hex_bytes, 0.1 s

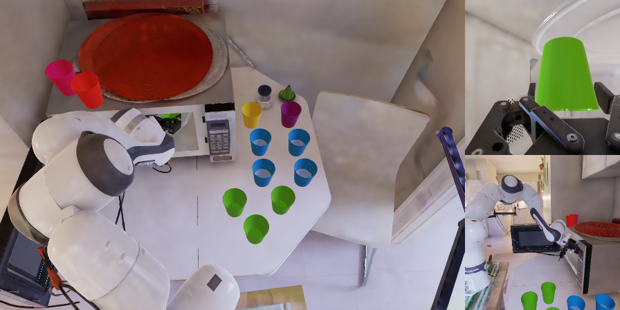R -215 945 796, 37 41 84, -91 0 40, 73. Camera 1093, 0 84 55, 100 0 0

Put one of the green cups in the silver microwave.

8008008008008008009DA
